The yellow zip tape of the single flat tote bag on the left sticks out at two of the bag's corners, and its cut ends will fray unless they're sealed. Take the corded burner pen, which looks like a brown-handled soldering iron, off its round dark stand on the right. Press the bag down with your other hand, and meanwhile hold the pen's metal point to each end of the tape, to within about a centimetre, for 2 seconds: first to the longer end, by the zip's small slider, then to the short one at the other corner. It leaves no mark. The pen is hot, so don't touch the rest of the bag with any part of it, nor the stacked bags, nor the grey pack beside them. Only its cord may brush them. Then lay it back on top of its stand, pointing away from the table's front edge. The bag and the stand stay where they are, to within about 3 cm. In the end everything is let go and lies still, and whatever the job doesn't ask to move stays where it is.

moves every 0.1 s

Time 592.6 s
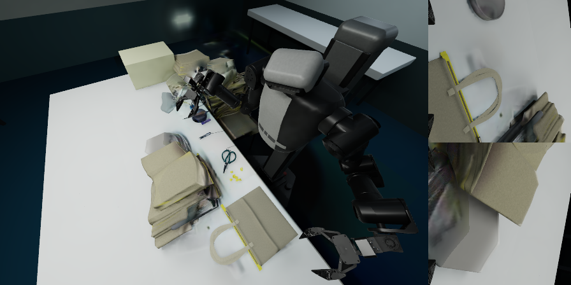C555 R446682430449558437421497561092e552676449 L578683251420559489488501599093e657664335

R503501504 L500503502500499499500
R505503508500502500500 L501506504501498499500
R511506518500504499500 L501514509502496497485
R516508525500505499500e528495519 L502520512502494496485e511489517
R523512537500507499500e539493521 L501527520502493495470e514486524
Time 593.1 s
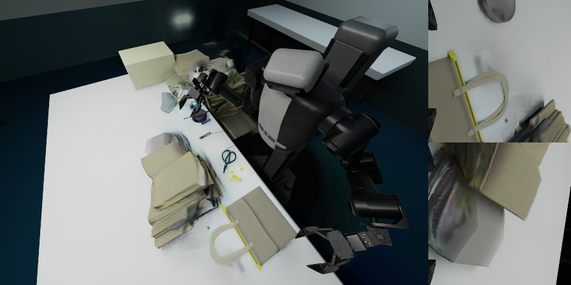C555 R450684437446558439424498565092e559676452 L578689254424563484480501598079e659662340

R530517547502509498500 L504534525503491492477
R532518550501510498500 L502539530505489492463
R533517550500510499500e542490506 L501541532505488492472
R533518552500511498500e546483515 L501542532505489492462e516479516
R535520554501511497500 L501541532505490491474
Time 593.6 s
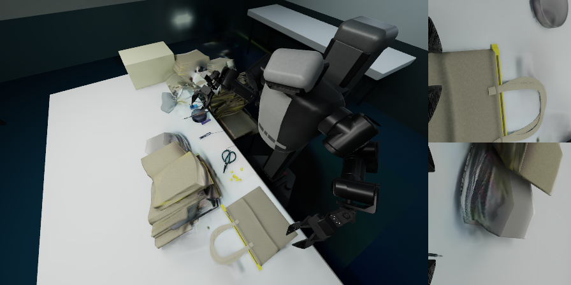C555 R466692460437559449436498577092e580670457 L581709266439575473459500591030e663655352

R535519552501510498500 L500538526504492492474
R536520553501510497500e549461528 L497533522504493495484e502497503
R537520553501510496500 L499529516504494496483
R535519550501509497500 L500526511503495496490
R528515541500508498500e524470515 L497518504501496497500
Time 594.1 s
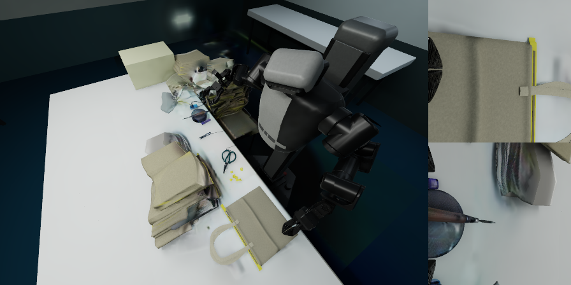C555 R481700484431560460450500586092e599655466 L581724273450581470448500586000e663654353

R525514535500507497500 L497514503e504501489
R516509522501504498500 L498508500e509497486
R510505514e508485508 L502507500501500498500
R505503507e506488508 L501503500
R504503503 Le503499496
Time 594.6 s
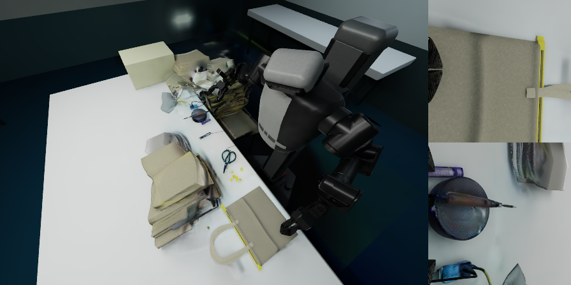C555 R487703493430562464454500589092e604647470 L580727274451582470447500585000e664655350

Le503498496
hold
hold
hold
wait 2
R496503496500501500495 L500502500
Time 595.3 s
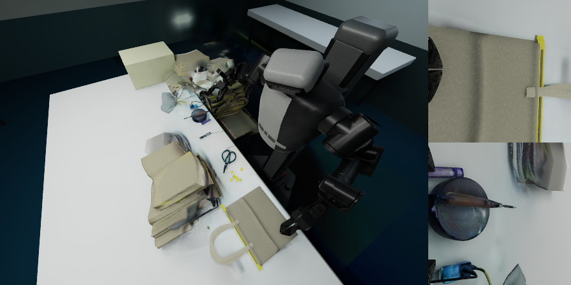C555 R487703493430562464454500589092e604647470 L580727273451582470447500585000e665654349

R493507493500502500495 L500504500
R487515483500502500481e499498504 L500507500
R483522477499502500483e497498506 L499510501e510493488
R483526470499501499471 L500509501e513491485
R481526471499502500478 L502508501
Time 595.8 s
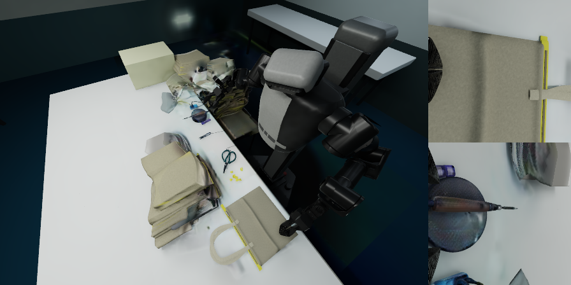C555 R480713484428562468458499591066e602648471 L580730273451582469447500585000e668652345

R483522476499501500477e491503506 L500505502
R487519483499501500486e492497512 L499504502e508493490
R495517492500500499488 L499503501e510492487
R498514494500500499493 L502505501
R497508498500500500495e495492513 L500503502
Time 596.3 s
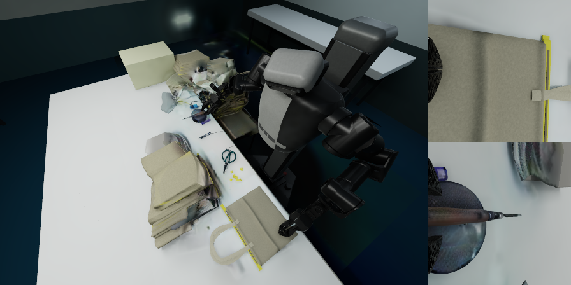C555 R474720478427561468460500592044e598649473 L580732273451582469447500585000e670650341

R497505499e495487518 L500503502
R502506501501499498460 L501503502e506494491
R503504500500500499460 L501503502e506494491
R501501500500500500468 L502503503
R501500500500500500480 L502503503
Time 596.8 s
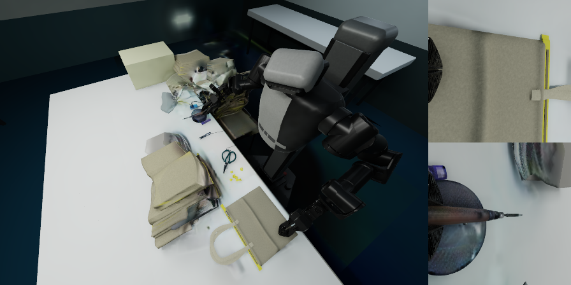C555 R474721478428562468459500591022e597646478 L579732273451581469447500585000e671649339

R500500500500500500479 L502503503
R500500500500500500479 L502503503
R500494500 L501503503
R500488500 L501503503
R500474500 L501503503
R500465501e506473516 L501503503e507492489
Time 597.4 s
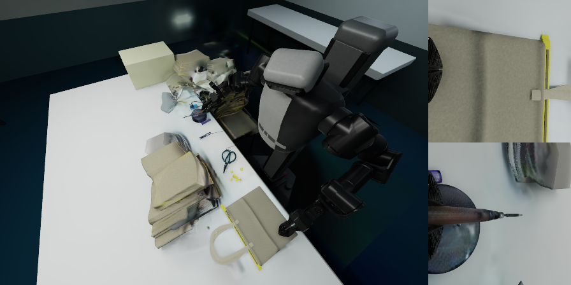C555 R474715478428561468460501592022e599644479 L579732273451581469447500585000e671649339

R499469501e504472518 L501502503e508491487
R501480501 L502503503
R501491500 L502503503
R499496501 L502502502
L502502502
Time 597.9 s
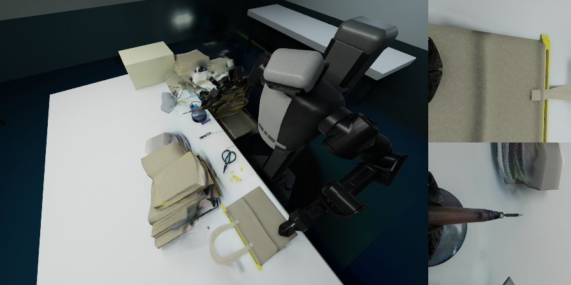C555 R475708478428562468459500591022e600636483 L579732273451581469447500585000e673648337

L502502502
L502502502
L502502502
L502502502
L502502502
L502502502
R503499495499500499490 L502503502
R506497491498500497490 L502503502
R513494481497499495490e505481507 L502503502
R519492474496499493490e507475509 L502504502
R529492462494498489490 L502503502e507492488
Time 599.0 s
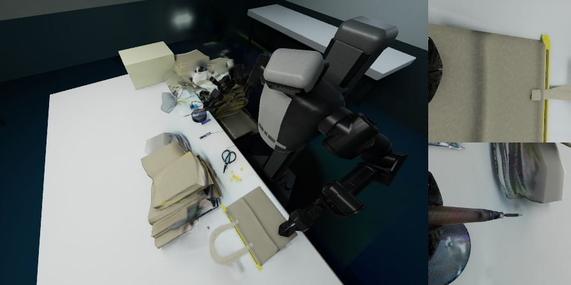C555 R481706469434566464460510591022e602630485 L579732273451581469447500585000e673647336

R534489455492498488490 L502503503e507491487
R535485451492498488490 L502504503
R536486451492498487490e505473506 L502503503
R536485450491497487490e501473508 L502503503
R538487451492497486490 L502503503
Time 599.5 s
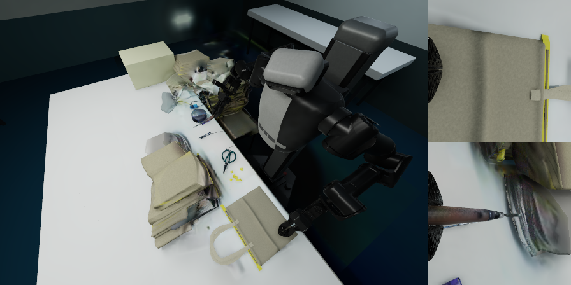C555 R499699444452573451462534586022e605619487 L579732273451581469447500585000e674646334

R536486451492498487490 L502503503e505493490
R535485450492498487490 L502503503e505493489
R536487450492498487490e492484510 L502504503
R535487449491497487490e489484513 L502503503
R538492448491497486490 L502503503
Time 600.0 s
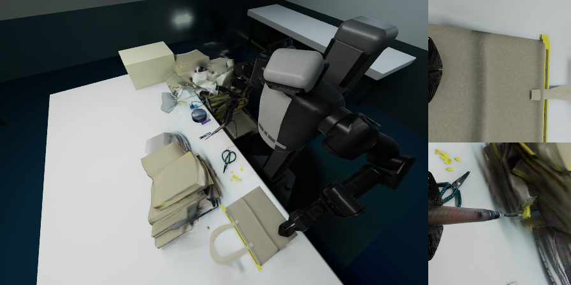C555 R516693419471573438471555579022e602614490 L579732273451581469447501585000e675645332

R535494447492498488490 L502503503
R532498444492498489490 L502503503
R531502442491498489490 L502503503
R529505440491498489490 L502503503
R528507438491498490490 L502503503e504494492
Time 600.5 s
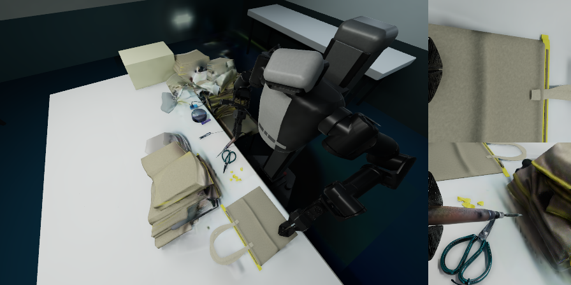C555 R531695392487569429481568571022e595625492 L579732273451581469447500585000e675645332

R527507438491498490490 L502503503e504494491
R527507438492498490490 L502503503
R527507438492498490490 L502503503
R525507439492498490490 L502503503
R517508444493499491490 L502503503
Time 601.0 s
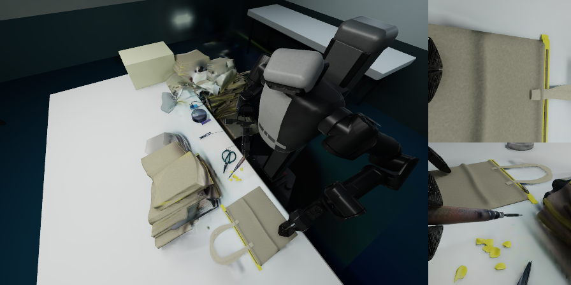C555 R544700363500562422493578562022e588649482 L579732273451581469447501585000e675644331

R509508448493499493490 L502503503
R498510456495500496490 L502503503
R490511461497500497490 L502503503
R481511467e468527480 L502503503
R476511471e462524484 L502503503
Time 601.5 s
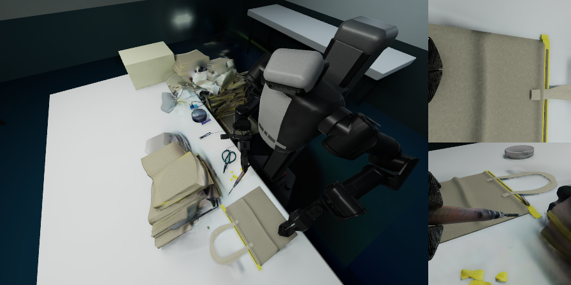C555 R539706344504558418498582558022e579665468 L579732273451581469447501585000e675644331

R479511478 L502503503
R483508481 L502503503
R488504486 L502503503
R493502490e484505498 L502503503
R498500494e488501502 L502503503
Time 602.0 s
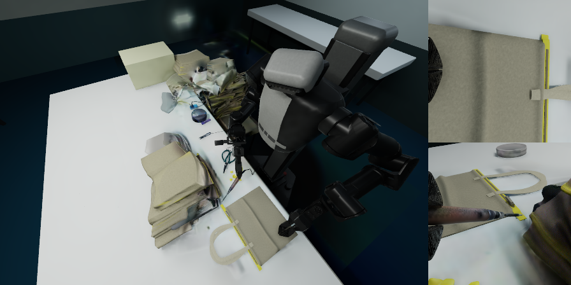C555 R532710337504558418498582558022e570670463 L579732273451581469447501585000e675644331

R501500497 L502503503
R501499498 L502503503
L502503503
L502503503
L502503503
L502503503
L502503503
L502503503
R501501499 L502503503
R501503498 L502503503
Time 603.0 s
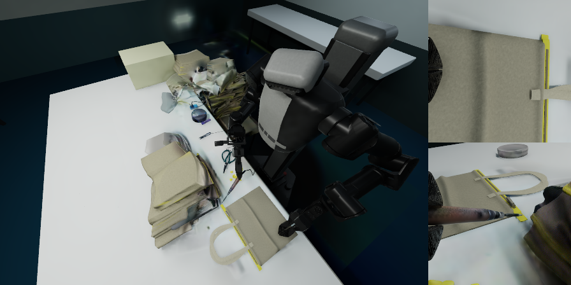C555 R533710337504557418497582557022e568670464 L579732273451581469447501585000e675644331

R500503499 L502503503
R500502498 L502503503
R500503497e493500503 L502503503
R500504497e491500503 L502503503
R501505498 L502503503
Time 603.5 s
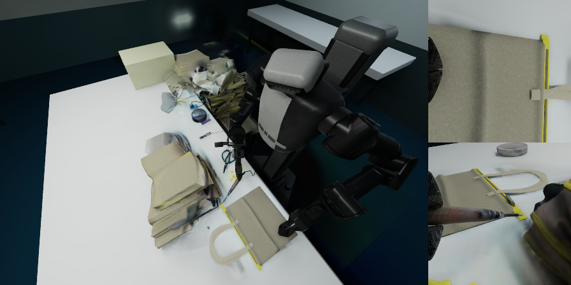C555 R533712336504557418498582557022e566670464 L579732273451581469447501585000e675644331

R501504498 L502503503
R500504498 L502503503
R500503498 L502503503
R500502498 L502503503
L502503503
